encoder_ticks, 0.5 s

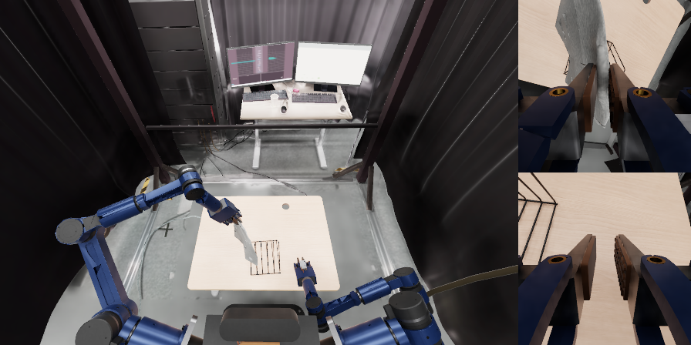R joints 128 -68 118 -13 -96 -77, 362 -193 125, 75 0 -66, 10 -99 11, 15. L joints -30 42 -92 64 -73 90, 418 100 427, 22 -31 -92, 38 -85 38, 9. Camera -90 -15 1304, 67 2 -75, 1 -100 -2
3510,1275,3394,1906,959,1166,15,1711,2524,1000,2778,1219,3076,9

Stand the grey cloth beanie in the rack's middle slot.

3510,1275,3394,1906,959,1166,17,1717,2581,1070,2740,1220,3189,0
